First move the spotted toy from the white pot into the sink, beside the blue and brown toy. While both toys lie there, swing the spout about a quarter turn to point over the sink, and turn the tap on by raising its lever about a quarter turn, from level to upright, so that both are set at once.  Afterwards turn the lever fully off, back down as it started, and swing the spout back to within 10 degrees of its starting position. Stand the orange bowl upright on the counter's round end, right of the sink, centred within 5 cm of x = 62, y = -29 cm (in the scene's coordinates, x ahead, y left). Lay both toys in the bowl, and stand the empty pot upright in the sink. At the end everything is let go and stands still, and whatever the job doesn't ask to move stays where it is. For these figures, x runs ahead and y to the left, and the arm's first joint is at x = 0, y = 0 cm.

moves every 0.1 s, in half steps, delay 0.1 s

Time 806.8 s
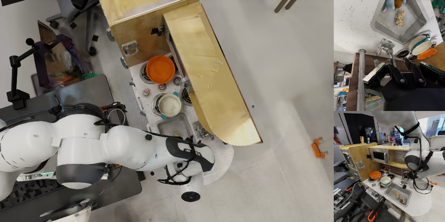C580 R530784265514577562418474551042e443650254

R388478545487548531500
R395484552487548531500
R419484538490538521500
R428490544491536518500
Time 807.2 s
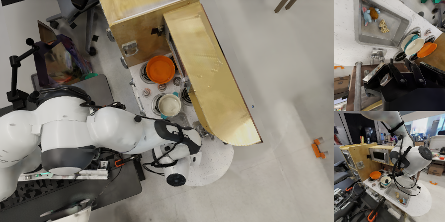C580 R517784273514583554436466569042e437641262

R435494547491536518500
R442496542491534518500
R442500554491534518500
R445502561491534518500
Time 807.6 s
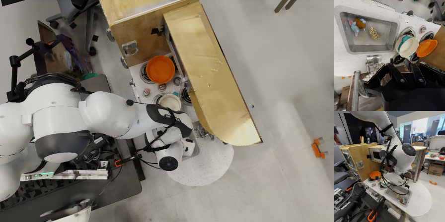C580 R510785282512587548450463578042e433638269

R447504565491534518500
R448508569491534518500
R450510568491534518500
R451514567489534520500
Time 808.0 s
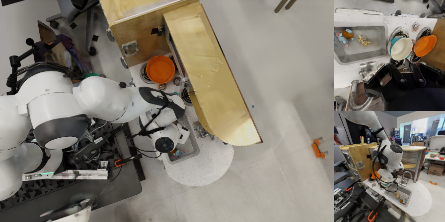C580 R504788295510589544466462586042e429638276

R462510540490526514500
R464516539488526515500
R465520541488526515500
R463524552488530518500
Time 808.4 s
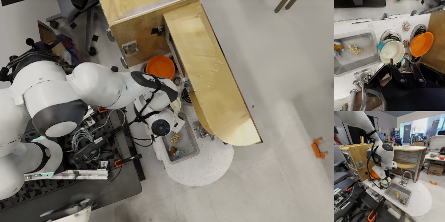C580 R499789306507591541481461590042e426638283

R473522538489522512500
R475524546487522513500
R476526550487524513500
R476528560487528516500
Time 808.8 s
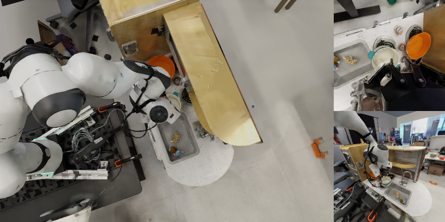C580 R493792317503593537496464593042e423640289

R482524541488522511500
R481526544488524511500
R483526543489524512500
R484526545489526512500
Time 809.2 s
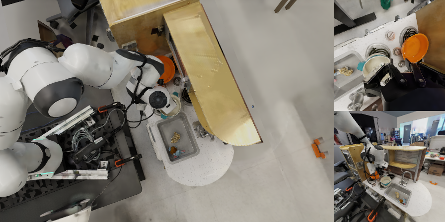C580 R489794326499594534507467594042e420643294

R489522534490520510500
R490520528491518508500
R493518522491516508500
R494514516494514509500
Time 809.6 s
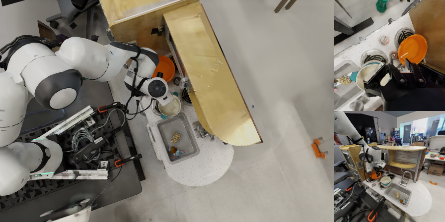C580 R486797334497595530518470594042e417646298

R495512513494512509500
R494510509496510508500
R496508505496508505500
R497508502496506505500
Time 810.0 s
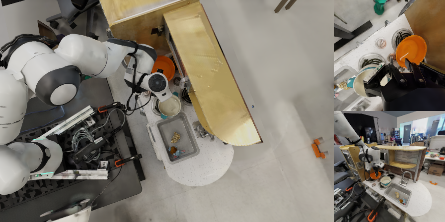C580 R485798338496596529524473593042e416648301

R495508503496506505500
R495508503495506506500
R495508503495506506500
R498506497496504505500
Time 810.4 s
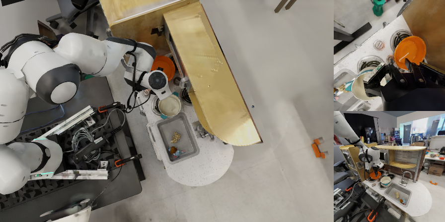C580 R484799341495596529527474593042e415649302

R500504493
R499504488
R501502487
R501502487
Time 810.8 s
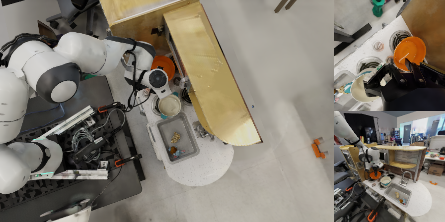C580 R484799342494596528528474592042e415650302

R500502490
R498502494
hold
hold
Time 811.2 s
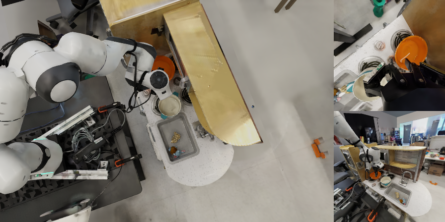C580 R484799340493596528529475592042e415650302

hold
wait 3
R498516504
R495534511
R494552516
